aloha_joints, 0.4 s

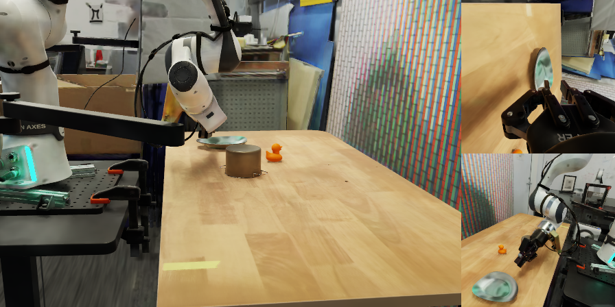R joints -6 23 33 -143 120 139 -79, 390 354 87, 19 85 -49, 14 47 87, 24. Camera 384 -1047 339, 4 97 -23, 100 -4 1
[-0.099, 0.406, 0.572, -2.499, 2.100, 2.428, -1.376, 0.29]

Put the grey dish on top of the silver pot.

[-0.062, 0.450, 0.554, -2.488, 2.237, 2.478, -1.498, 0.30]
